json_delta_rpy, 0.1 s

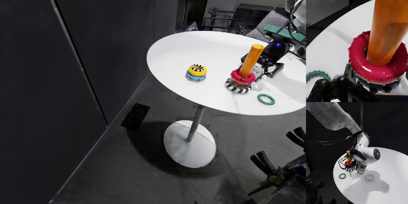R 539 -38 56, 0 76 -65, 100 -1 -2, 86. Camera 272 544 403, 63 -30 -72, -43 -90 0

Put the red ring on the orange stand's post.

{"arm": {"position": {"x": -0.7, "y": -0.2, "z": -2.7}, "grip": 0.52}}
